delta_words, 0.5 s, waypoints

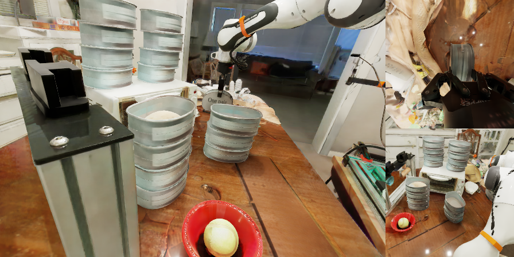R 172 255 978, 0 100 1, -20 1 -98, 56. Camera 363, 4 44 90, 100 -10 0

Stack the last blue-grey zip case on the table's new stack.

R right 4 up 60 near 67 tipaway 7 tipright 5 close 40
